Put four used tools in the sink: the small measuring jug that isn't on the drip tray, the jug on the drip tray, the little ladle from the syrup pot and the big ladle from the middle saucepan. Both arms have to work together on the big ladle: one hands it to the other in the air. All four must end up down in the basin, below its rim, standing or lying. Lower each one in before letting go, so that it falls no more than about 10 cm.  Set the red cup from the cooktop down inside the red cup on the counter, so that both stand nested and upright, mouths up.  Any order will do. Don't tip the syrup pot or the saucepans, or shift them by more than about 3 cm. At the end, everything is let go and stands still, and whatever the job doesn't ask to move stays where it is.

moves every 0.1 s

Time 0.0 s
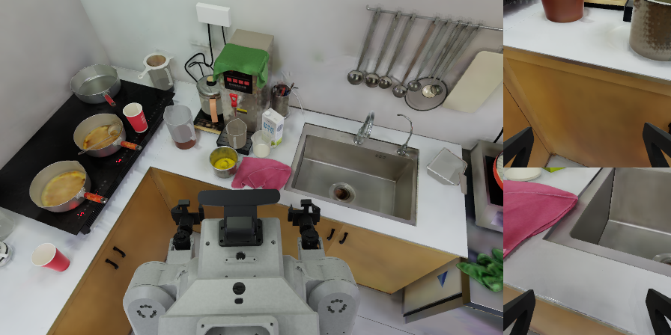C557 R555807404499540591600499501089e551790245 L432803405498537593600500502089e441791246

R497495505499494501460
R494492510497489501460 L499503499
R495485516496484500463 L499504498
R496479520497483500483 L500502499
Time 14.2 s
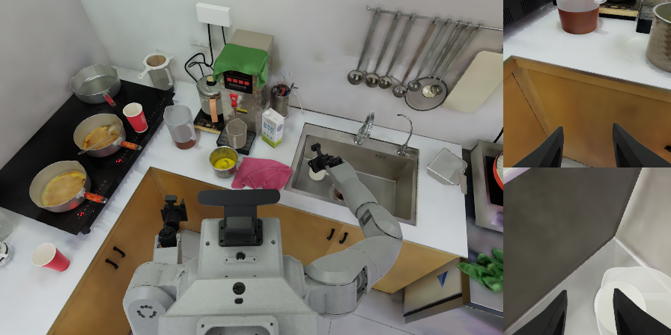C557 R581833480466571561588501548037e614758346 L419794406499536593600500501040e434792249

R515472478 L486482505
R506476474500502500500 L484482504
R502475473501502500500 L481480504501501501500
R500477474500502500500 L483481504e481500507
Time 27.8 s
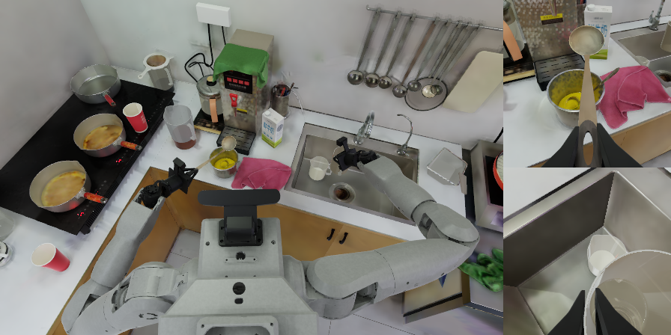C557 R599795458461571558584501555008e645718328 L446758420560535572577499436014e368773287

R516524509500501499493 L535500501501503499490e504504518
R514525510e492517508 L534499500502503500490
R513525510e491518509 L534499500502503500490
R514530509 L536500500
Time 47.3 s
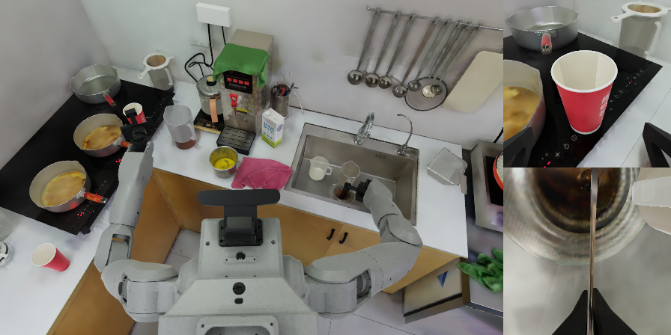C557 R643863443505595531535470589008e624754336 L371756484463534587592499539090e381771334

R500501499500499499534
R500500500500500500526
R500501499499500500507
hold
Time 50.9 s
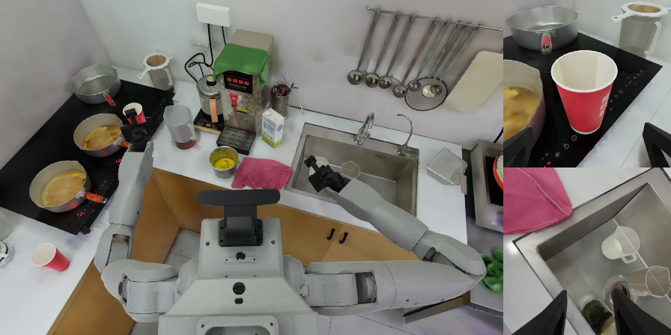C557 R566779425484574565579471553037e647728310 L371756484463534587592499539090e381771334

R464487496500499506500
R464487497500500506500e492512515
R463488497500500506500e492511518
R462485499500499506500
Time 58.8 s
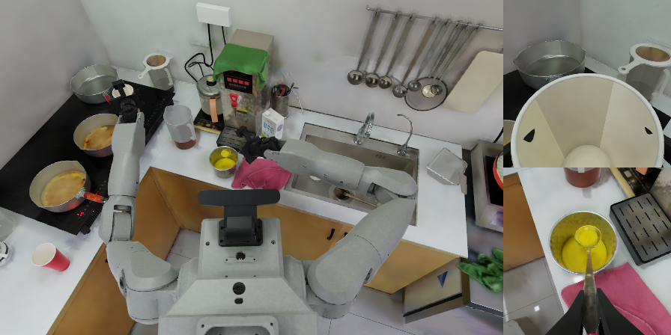C557 R490758442446570547567501574010e616720369 L360734505458530586590499544081e385757356

R539502494e530484475 L489490468501497501500
R540506497 L490505466499497501500
R538502499503501501500 L488510465
R536506495502499502500 L487508465499498501500
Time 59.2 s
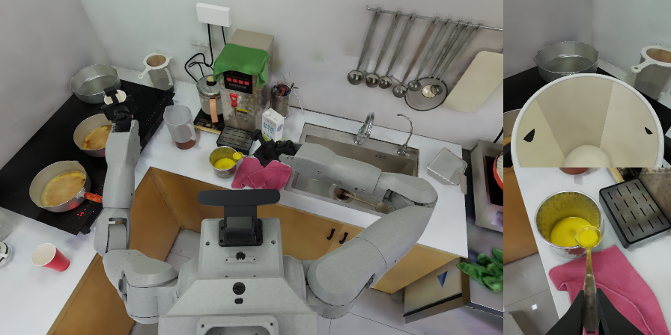C557 R505761440445569547565501576010e628716359 L356731490455528585588498548081e381763346

R537508494 L485503464499497501500
R539511494 L486503465500497501500
R537509495501500500500 L489504465500498501500
R537508495 L488506465499497501500
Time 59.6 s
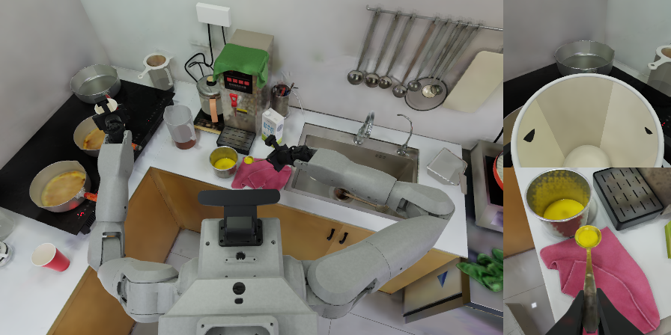C557 R519765437444569546564501577010e636714348 L350731476451527583586499552081e377766335

R538508497501500501500 L489507465
R537508497 L488504466500498500500e487505469
R538509497501500500500 L488504465500497501500
R538509498e513502472 L487504465500497501500
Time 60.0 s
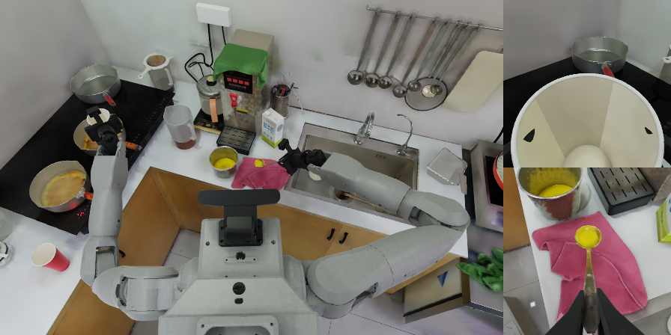C557 R531768435442568546562501578010e642713338 L345731463448527581584499555081e373769324

R539508500501500500500e512503473 L488503465500497501500
R540512499 L489505465
R540515498499500500500 L490505466499498500500
R540510501 L489505465499497500500
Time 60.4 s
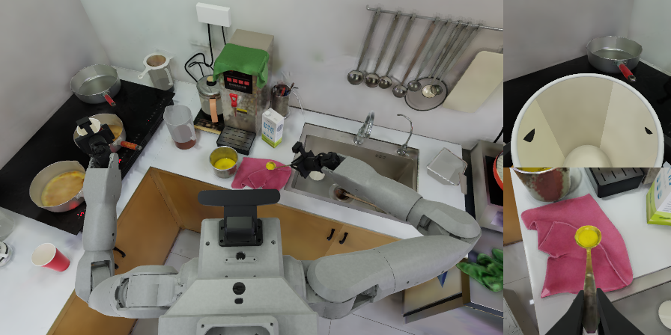C557 R545773434441568544561501579010e646713330 L340731449444526579581499558081e371772313

R539507504 L490505466
R538506504501500500500 L491505466499498501500
R538506505 L491507466499497501500
R539507505500500500500 L491507466
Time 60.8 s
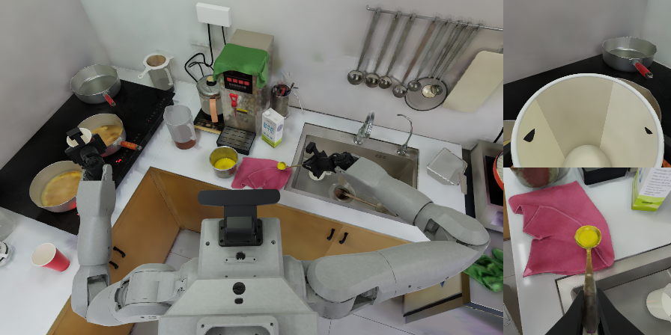C557 R557775436440567544560501580010e648712324 L335730437441525577579499561081e370773303

R539508505 L490507466499498500500
R538507506501500500500 L490507466499497500500
R537507507501499500500 L492506467
R538507507 L491507466499498499500
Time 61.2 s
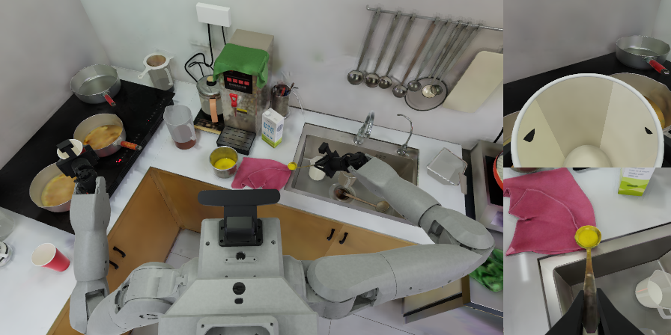C557 R572779438439567543559501581010e649711321 L330730422438525574576499565081e372776291

R538508508500500499500 L489506466499497500500
R537508507 L491506466
R535512507500500499500e500507498 L492507466500498500500e502499465
R533515507e499508499 L490507465499497500500e503498465
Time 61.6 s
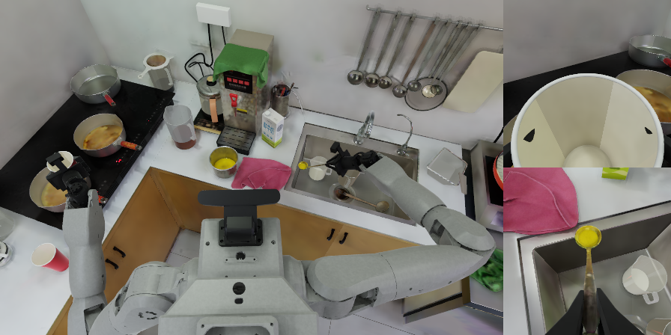C557 R585782442440567543558500581010e649712320 L325731408435524572574499567081e374777279

R531525505500499500500 L490508466499497499500
R529534504 L491507466499497499500
R516535502 L492509466499497499500
R508531505500498500500 L493510466499497499500e508497466
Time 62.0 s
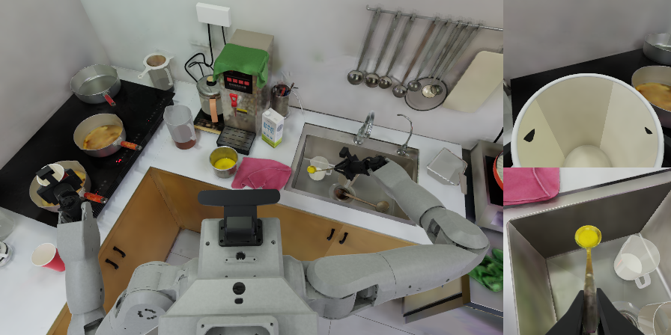C557 R596795443440568542558500581010e648715322 L321732395431525568570499571081e377777268

R503532505 L492511465499496499500e508496465
R500534505 L492511465499496499500
R497535503 L492511465499495499500
R496537502 L493512465499495499500
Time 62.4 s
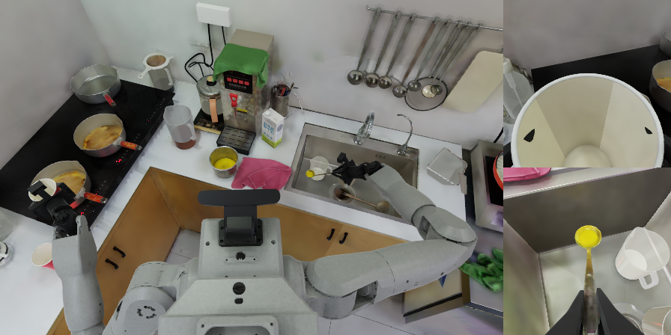C557 R596806444440568542557500582010e646720326 L318734383428526564566499575081e381777258

R495536502 L494513465499495499500e514496468
R495535503e489523509 L493514465499495498500e514495468
R495535503e489524509 L494516466498495498500
R495539502 L495517466498494498500
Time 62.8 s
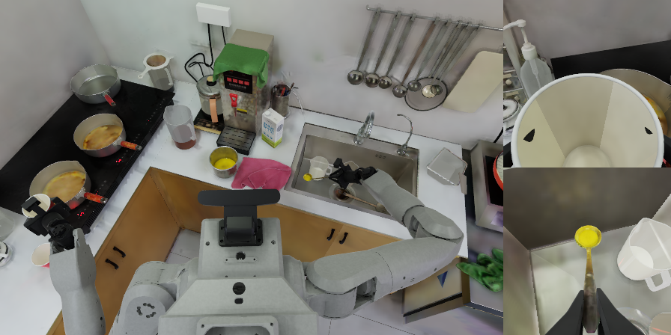C557 R595818446439567543557499582010e642727330 L315739369424528559561499579081e387776248

R495542499 L496518466498494498500
R494537499 L496517467498494498500
R496521502 L497511478499495499500
R498513504 L499509483499496499500
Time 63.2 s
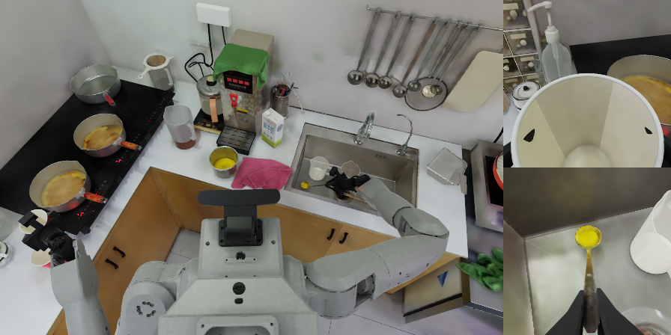C557 R593834445439568541557501582010e637734334 L313745358421532552554499584081e395777240

R500511505 L499507484500497499500
R501512504 L499507483500497499500
R499512502 L497508483499497499500
R498506501 L499504491
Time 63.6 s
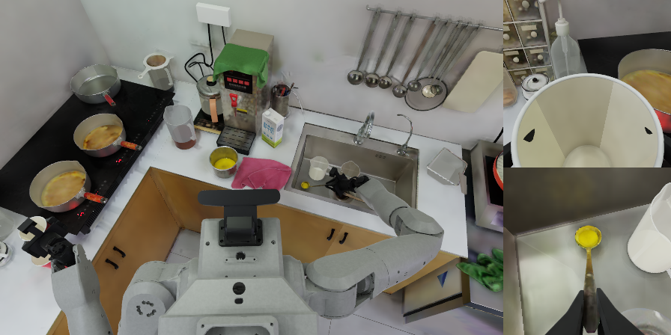C557 R594838446440568542557500582010e635737336 L313748352419534548551499586081e399777237

R498505502 L499502493
R500505503 L500502493500499500500
R501506503 L499503491
R499506502 L499504491500498500500
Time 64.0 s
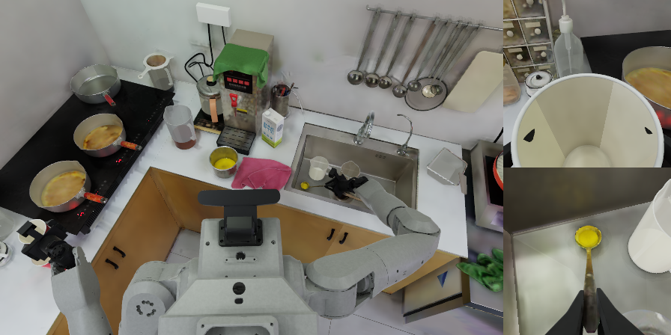C557 R594840447440568542557500582010e634738336 L312749350419534548551499586081e400777236

R498506502 L498503491e508504499
R499506501 L499503492500498499500e508504500
R499503501 L500502494
Re498505498
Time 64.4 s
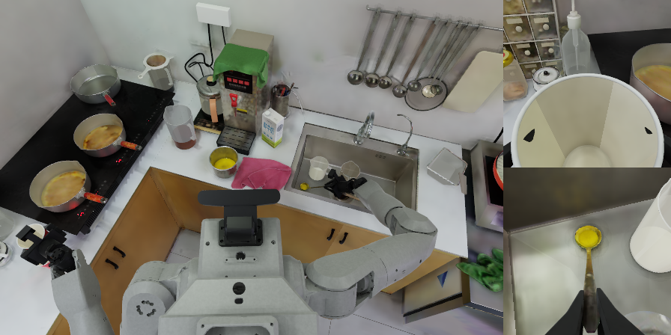C557 R594842447440568542557500582010e633740337 L312751346418535545548500588081e403777235

Re499504498 L501498501
hold
R501502498
hold
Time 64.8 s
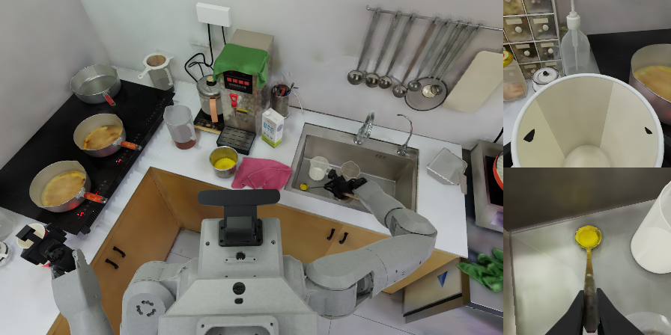C557 R594843447439568542557500582010e633741337 L312750347418535545548499588081e403778235

hold
hold
hold
R500499501500500500528 L492503497
R500500501500500500528 L484506495
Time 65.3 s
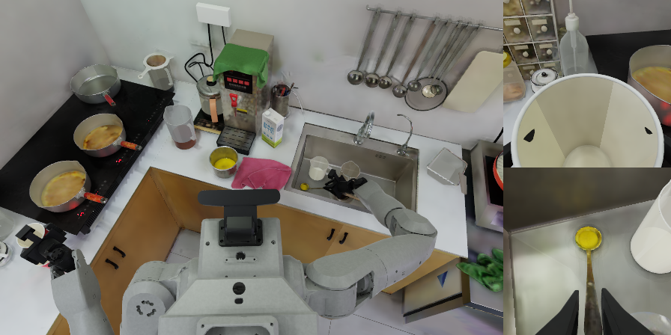C557 R594842447439568542557500582026e633741336 L311750347418534547549498587081e403777235

R504490497500500500520 L479507493
R509481493 L477509492
R514470490 L480510493
R521464491500502500500 L481511493
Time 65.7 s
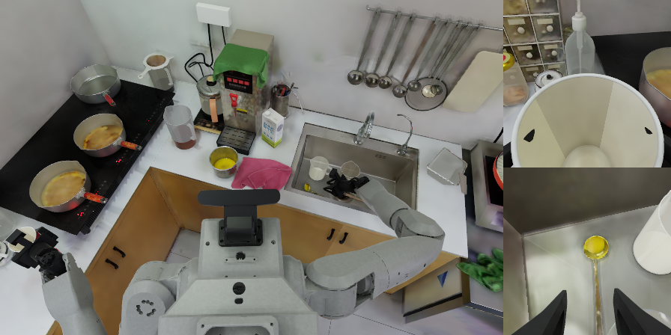C557 R595835444439567541556501583037e636737333 L303753344418534546549498587081e401776234

R517475494 L488509496
R511475492501503500500 L494514497
R503471488501503501500 L498520499
R500477488 L499519499e510506501
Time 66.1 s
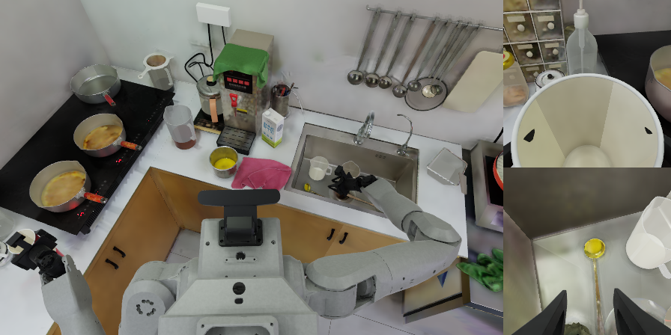C557 R597826441439567543558501581037e642730327 L301756344418533547549498587081e401775233

R507475489501504500500 L498522497e513508503
R507470488501506500500 L498530494
R501475489501503501500 L500525498
R504475490501504501500 L500519498
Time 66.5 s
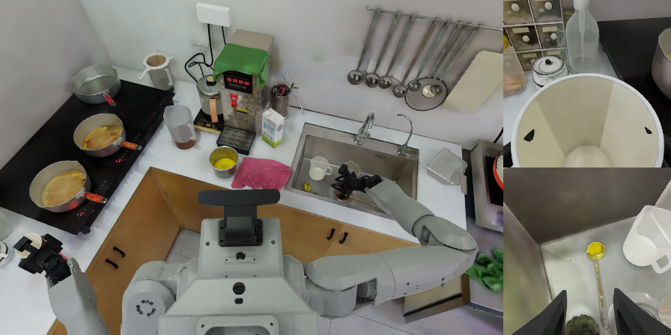C557 R599816437442566548563500577037e647723319 L301766343418535546548499587082e406777233

R504471488501505501500 L497519497e513508504
R499478488 L499515498e513509506
R505481492501503500500 L500520498
R506481493501505500500 L500518499
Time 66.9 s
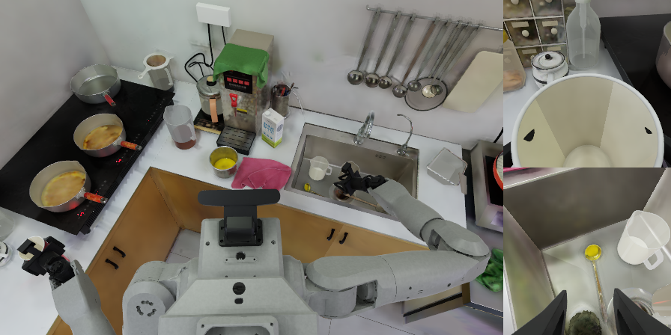C557 R599808434443564551567500574037e649718314 L301771343418534546548499587082e409779234

R499486493 L499512499500500501514
R502493497 L499506498499500500510
R504499500 L499502498499500500507e503503503
Le503503503
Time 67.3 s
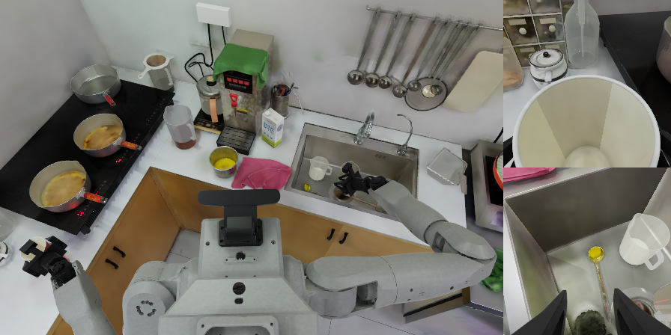C557 R599805432443564552568501574037e650716312 L301773343418534546549500587090e410780234

L499502499
L500503499
L507501494
L516499490
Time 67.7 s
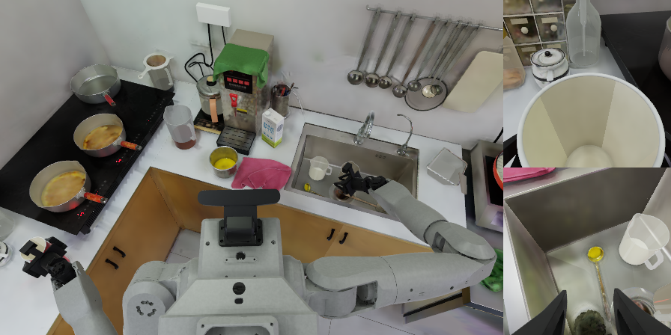C557 R599805432443564552568501573037e650716312 L301774343418534546549500587090e411780234

L524498486
L527497483e533503490
L527494482e535504493
L526493484
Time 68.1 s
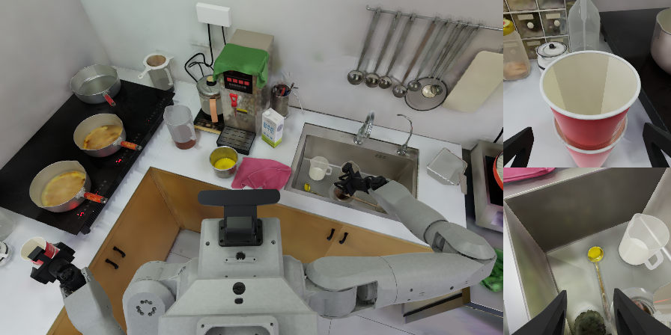C557 R599805432443564552568501573037e650716312 L312772337418535546549499587090e422780230

L516492491
L512491493
L511491491e515502499
L512493491e517502500
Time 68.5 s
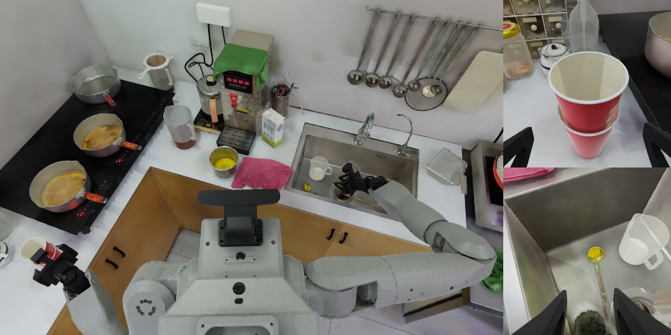C557 R599805432443564552568501573037e650716312 L317768334418534546548500587090e428780229

L511494494
L506496497
L505496498
L505496497
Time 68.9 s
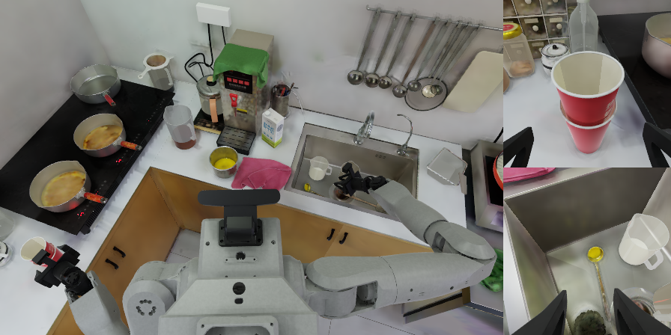C557 R599805432443564552568501573037e650716312 L320766333418534546549499587090e431780228

L507496496
L507496495
L506496495
L504497496
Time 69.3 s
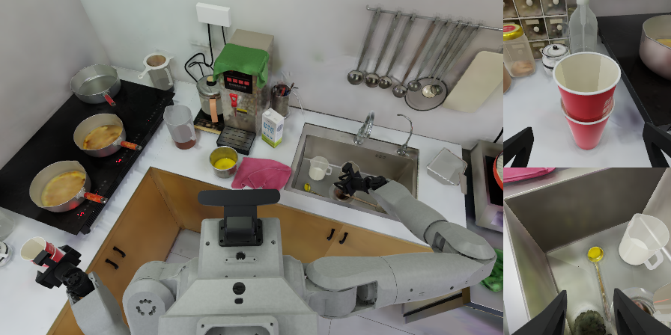C557 R599805432443564552568501573037e650716312 L322764332418534546549499587090e433780227

L502499498
hold
hold
hold
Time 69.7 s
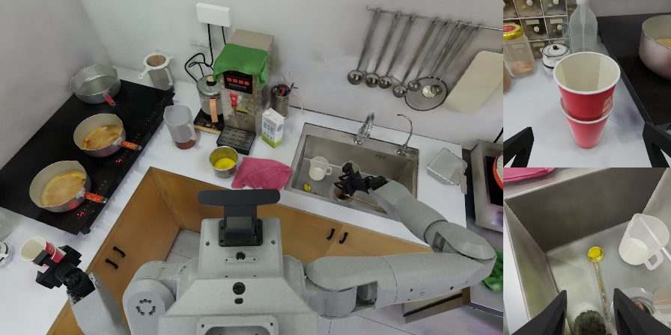C557 R599805432443564552568501573037e650716312 L322764332418534546549499587090e433780227

hold
hold
hold
hold
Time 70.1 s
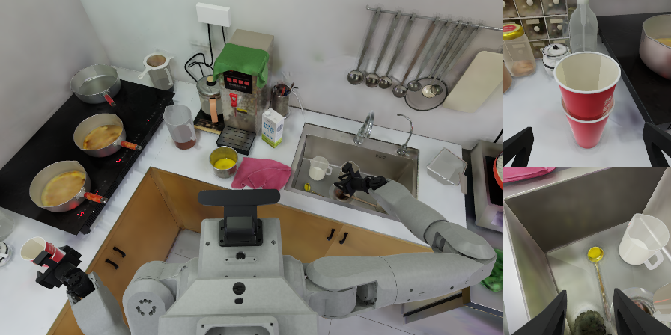C557 R599805432443564552568501573037e650716312 L322764331418534546549499587090e433780227

hold
hold
hold
hold
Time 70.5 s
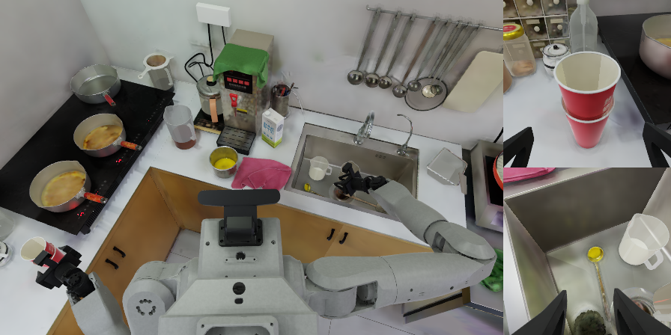C557 R599805432443564552568501573037e650716312 L322764331418534546549499587090e433780227

done
